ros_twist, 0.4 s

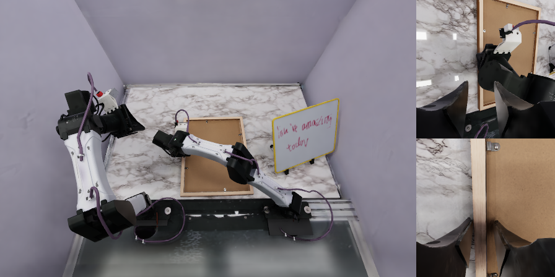R 285 161 28, 56 -3 -83, 0 -100 3, 30. L 263 305 279, 64 -37 -67, 3 -86 51, 35. Camera -112 42 853, 49 -1 -87, -1 -100 0

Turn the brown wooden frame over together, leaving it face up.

right_twist: {linear: {x: 0.001, y: -0.001, z: 0.000}, angular: {x: 0.00, y: -0.01, z: 0.01}}
right_gripper: {position: 0.000}
left_twist: {linear: {x: 0.000, y: 0.000, z: 0.000}, angular: {x: 0.00, y: 0.00, z: 0.00}}
left_gripper: {position: 0.035}
